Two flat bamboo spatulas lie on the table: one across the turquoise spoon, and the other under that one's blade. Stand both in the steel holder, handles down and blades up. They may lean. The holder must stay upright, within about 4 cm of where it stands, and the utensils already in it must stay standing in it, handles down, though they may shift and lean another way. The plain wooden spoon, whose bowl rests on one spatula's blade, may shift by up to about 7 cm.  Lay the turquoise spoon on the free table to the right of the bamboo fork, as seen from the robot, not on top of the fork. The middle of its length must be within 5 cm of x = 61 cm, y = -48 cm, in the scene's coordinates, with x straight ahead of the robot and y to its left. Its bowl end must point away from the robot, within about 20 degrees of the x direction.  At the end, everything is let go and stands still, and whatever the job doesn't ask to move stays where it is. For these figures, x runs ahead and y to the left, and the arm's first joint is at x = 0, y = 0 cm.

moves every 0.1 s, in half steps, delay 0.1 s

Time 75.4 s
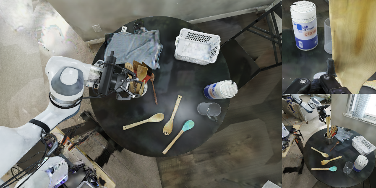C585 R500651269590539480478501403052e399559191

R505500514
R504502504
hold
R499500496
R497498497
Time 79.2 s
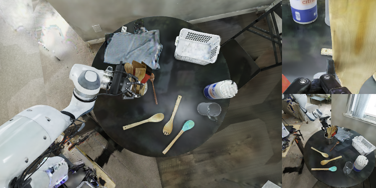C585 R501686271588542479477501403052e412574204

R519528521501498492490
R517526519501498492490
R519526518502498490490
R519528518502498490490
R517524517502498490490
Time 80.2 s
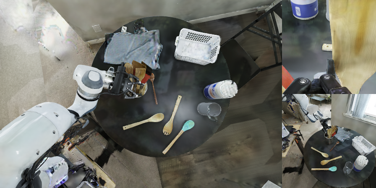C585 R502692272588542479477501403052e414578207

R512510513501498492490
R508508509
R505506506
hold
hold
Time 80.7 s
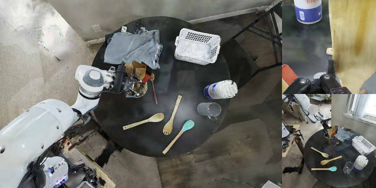C585 R504693274590538480478502403052e414581209

R499494499
R497496497
R497496497
R497496497
R497496497
R497496497
R497496497
R497496497
R497496497
R496498496
R496498496
R496500496
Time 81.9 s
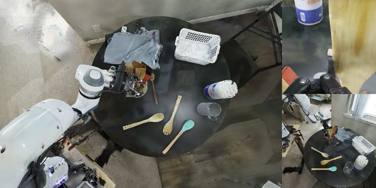C585 R504693274590538480477503403052e414581209

R497500497
hold
hold
hold
hold
R500502500501500501520
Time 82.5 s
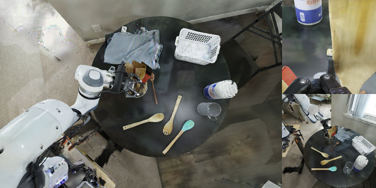C585 R504693273590538480478502403052e414581209

R500502500501500501520
R500502500501500501520
R500502500501500501513
hold
hold
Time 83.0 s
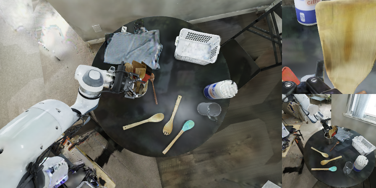C585 R504692274590538480478502403072e414581209

hold
hold
hold
hold
hold
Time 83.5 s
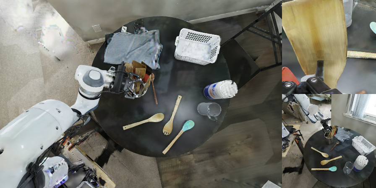C585 R504693273590538480478502403072e414581209

hold
R478484506
R455468510
R428436503
R408408490
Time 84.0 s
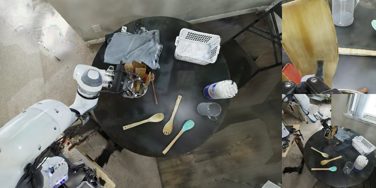C585 R501691275590540481478504402072e413579208

R411390472
R417382458493502495500
R433394452492502497500
R446410451490502495500
R465440464492504497500
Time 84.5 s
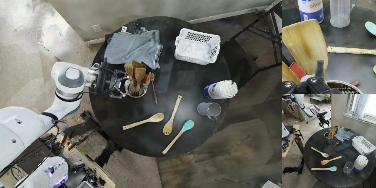C585 R487675273590541483479506402072e403566201

R480464475492504497500
R490482485492502497500
R496492493492502497500
R499494496492502497500
R499490499493502498500
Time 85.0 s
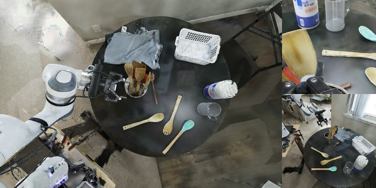C585 R484670269590540482478505403072e399562197

R500492500493502498500
R500492503
R501494504
R502496506
R505500503
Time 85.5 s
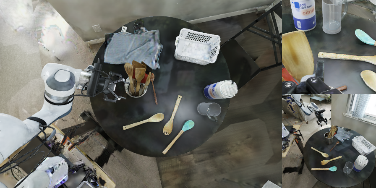C585 R483669269590539480478502403072e398562197

R504502502
R503504500
R501504501
R500506503
R500506503
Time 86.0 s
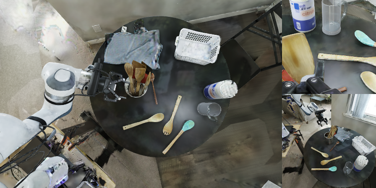C585 R484669269590538480477502403072e398562197

R500506503
R501506501
R501504501
R501504501
hold
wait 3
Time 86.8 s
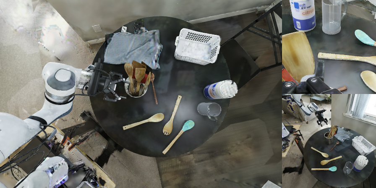C585 R484669269590539480477502403072e399562198

hold
hold
hold
hold
hold
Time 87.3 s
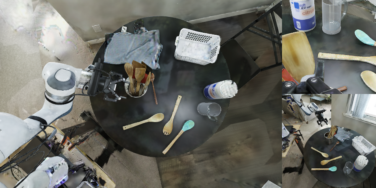C585 R484669269590539480477502403072e399562198

hold
hold
hold
hold
hold
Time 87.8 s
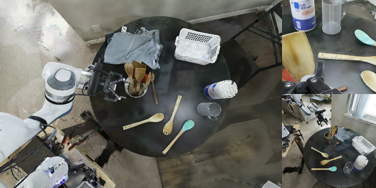C585 R484669269590539480477502403072e399562198

done
